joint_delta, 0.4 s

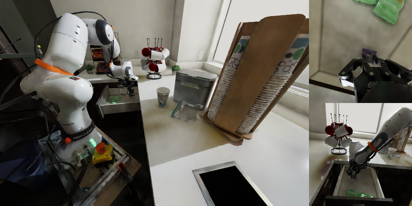R joints 26 40 -1 -106 -2 144 49, 568 269 -117, -3 -3 -100, 38 92 -4, 41. Camera -71 -508 412, 68 49 -55, 59 -81 1

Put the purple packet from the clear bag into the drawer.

R489546507519505544486489
